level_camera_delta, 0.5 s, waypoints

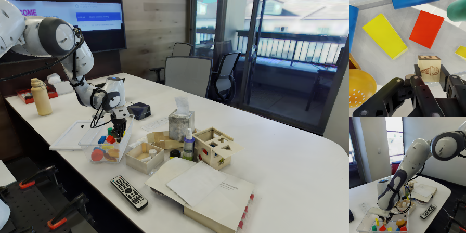R -304 614 1005, -6 100 6, 25 -5 97, 29. Camera 649, 0 43 90, 100 1 0

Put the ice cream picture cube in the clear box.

R498482494499499500524
